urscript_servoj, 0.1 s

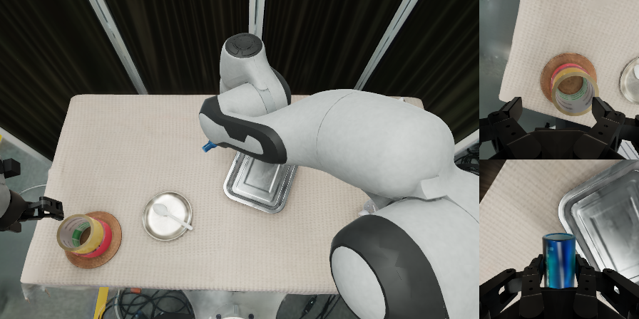R joints 5 35 21 -101 -14 136 33, 616 35 112, 4 6 -100, -72 -69 -7, 37. L joints 24 -24 10 -160 5 136 -36, 300 449 196, 0 0 -100, 35 -94 0, 85. Camera 191 -6 873, 39 3 -92, 6 -100 0
servoj([0.0905, 0.6136, 0.3645, -1.7549, -0.2374, 2.3789, 0.5840]) # right
rq_move(143) # right
servoj([0.4180, -0.4265, 0.1702, -2.7958, 0.0948, 2.3730, -0.6264]) # left
rq_move(1) # left

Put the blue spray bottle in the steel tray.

servoj([-0.0227, 0.5177, 0.4125, -1.9188, -0.2257, 2.4345, 0.3678]) # right
rq_move(255) # right
